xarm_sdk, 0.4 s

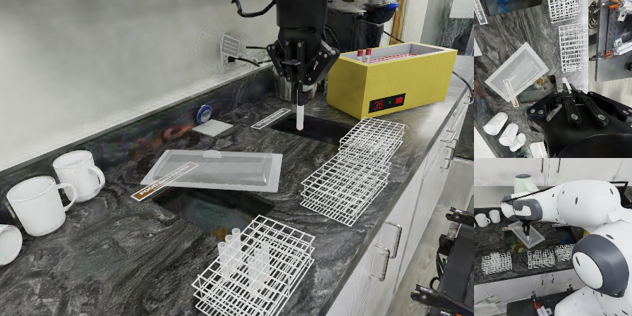R 433 239 226, 1 -2 -100, -100 4 -1, 12. Camera 105 671 414, 66 -57 -49, -68 -73 -7
arm.set_servo_cartesian([432.9, 238.6, 225.6, -179.5, -1.4, -92.0])
arm.set_gripper_position(112)

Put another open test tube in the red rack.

arm.set_servo_cartesian([450.9, 95.2, 244.1, -180.0, -0.2, -108.5])
arm.set_gripper_position(3)
